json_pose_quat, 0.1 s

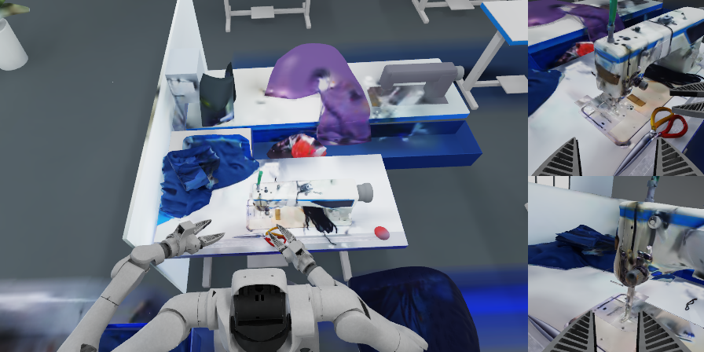R 397 -64 104, 80 54 -24, 58 -80 13, 41. L 367 184 226, 54 -62 -57, -73 -68 4, 75. Camera -149 -23 1415, 54 0 -84, -4 -100 -2
{"right": {"position": [0.397, -0.064, 0.104], "rotation": [0.141, -0.737, -0.279, -0.599], "gripper": 0.041}, "left": {"position": [0.367, 0.184, 0.226], "rotation": [0.201, 0.815, -0.348, 0.418], "gripper": 0.075}}

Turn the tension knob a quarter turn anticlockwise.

{"right": {"position": [0.400, -0.057, 0.109], "rotation": [0.112, -0.740, -0.219, -0.626], "gripper": 0.043}, "left": {"rotation": [0.201, 0.815, -0.347, 0.419], "gripper": 0.076}}
